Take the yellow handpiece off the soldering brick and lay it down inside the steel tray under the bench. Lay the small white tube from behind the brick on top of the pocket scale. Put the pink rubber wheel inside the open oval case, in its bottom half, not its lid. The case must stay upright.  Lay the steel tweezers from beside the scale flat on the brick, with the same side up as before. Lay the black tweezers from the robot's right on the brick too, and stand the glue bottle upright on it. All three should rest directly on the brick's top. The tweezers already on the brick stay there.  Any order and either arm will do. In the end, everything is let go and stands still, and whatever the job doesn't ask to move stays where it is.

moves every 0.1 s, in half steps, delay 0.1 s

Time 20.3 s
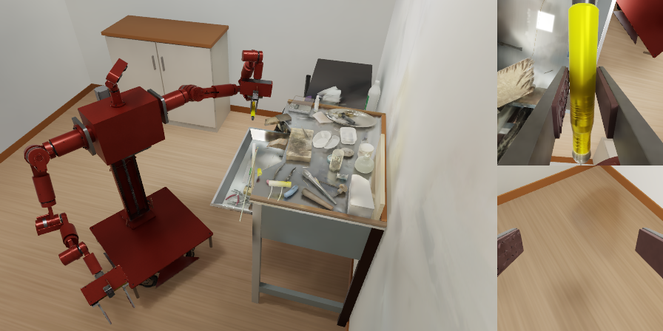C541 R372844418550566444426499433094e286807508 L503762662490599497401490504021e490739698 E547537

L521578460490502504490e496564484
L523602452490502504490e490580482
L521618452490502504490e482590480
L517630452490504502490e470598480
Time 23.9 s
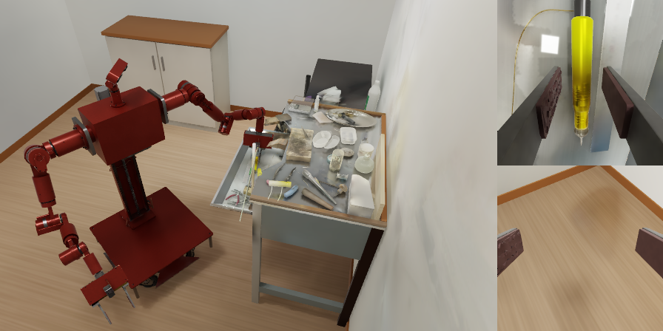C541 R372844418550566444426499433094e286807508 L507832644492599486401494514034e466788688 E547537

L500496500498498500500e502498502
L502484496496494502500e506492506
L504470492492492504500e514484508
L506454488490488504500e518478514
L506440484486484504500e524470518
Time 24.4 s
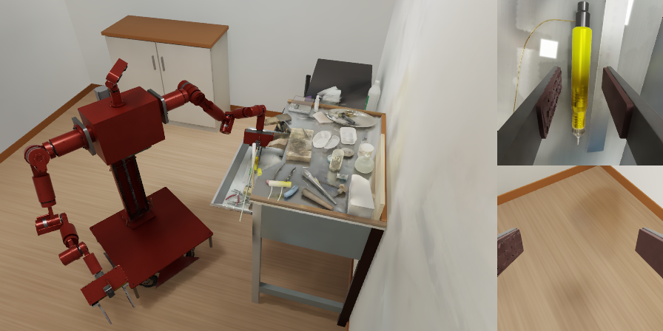C541 R372844418550566444426499433094e286807508 L507826642490597480401492508034e468785690 E547537

L502426480484484506500e526464520
L500414478482484508500e530458520
L494404474480486510500e530454522
L488398476482488510500e530450522
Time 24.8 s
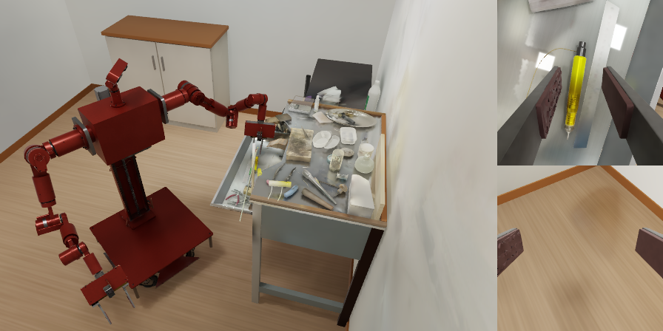C541 R372844418550566444426499433094e286807508 L507808637488593465401486497034e474776694 E547537

L482392476482490508500e528446522
L476392476484492508500e526446520
L468396481486494510500e524448516
L462402485486498510500e520450516
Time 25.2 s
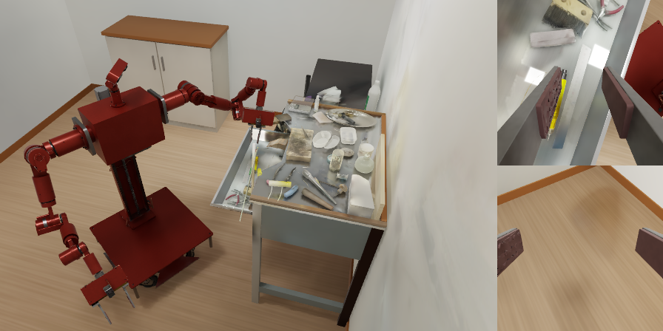C541 R372844418550566444426499433094e286807508 L501785632483587453403477492034e479765698 E547537

L460414489490500508500e516454514
L460428493494500506500e514460510
L464442495494502506500e510468508
L474458496496502504500e508476506
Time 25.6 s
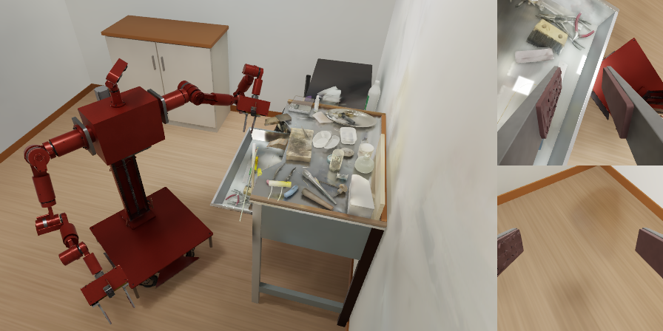C541 R372844418550566444426499433094e286807508 L493768630478583448405471494034e482757700 E547537

L486476498e504486502
L494490500e502494500
hold
hold
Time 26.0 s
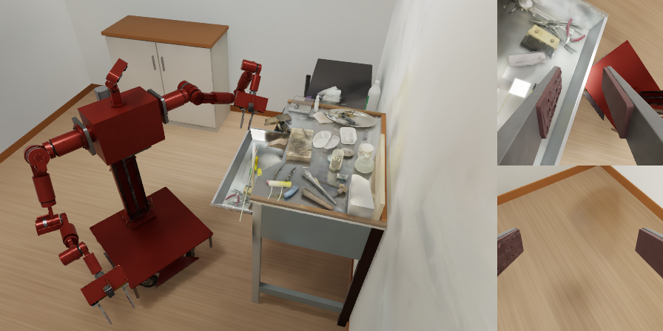C541 R372844418550566444426499433094e287807509 L491765630478582447405470494034e484754701 E547537

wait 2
B502504500
B504509500
B506513500
B507517500
B507517500
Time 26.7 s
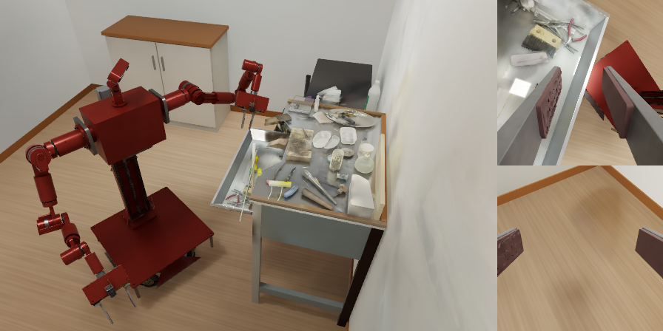C541 R375844419550566444426499433094e289807509 L493765630478582447405470494034e486754702 E547537

B507518500
B507517500
B507517500
B507517500
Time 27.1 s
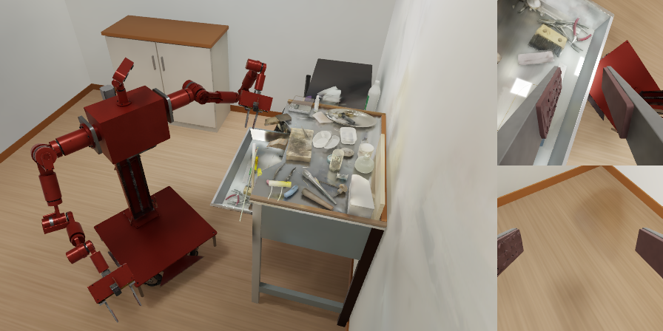C541 R380844421550566444426499433094e293807511 L498765632478582447405470494034e490754703 E547537

B507517500
B507518500
B507518500
B507518500
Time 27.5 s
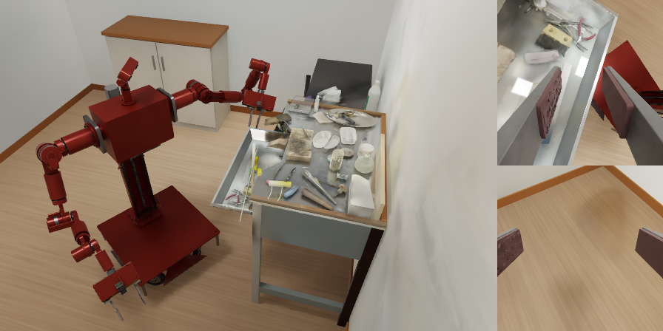C541 R384844422550566444426499433094e298807512 L503765634478582447405470494034e495754705 E547537

B507517500
B507517500
B507517500
B507517500
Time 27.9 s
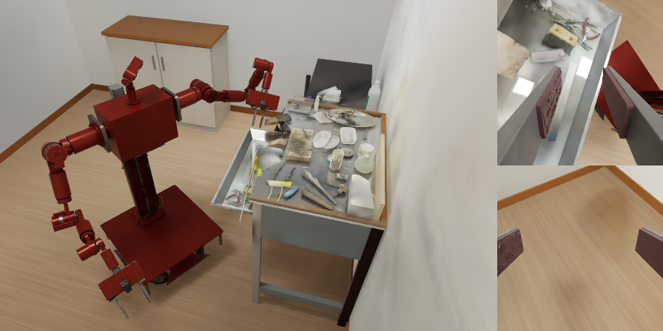C541 R389844424550566444426499433094e303807514 L507765635478582447405470494034e500754707 E547537

B507517500
B507517500
B507517500
B507517500
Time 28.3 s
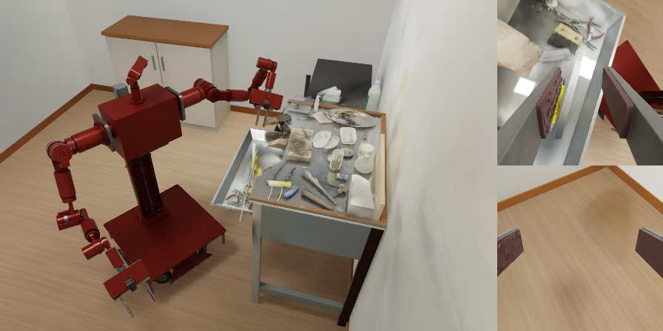C541 R393844425550566444426499433094e307807516 L512765637478582447405470494034e504754708 E547537

B507518500
B507518500
B507518500
B507517500
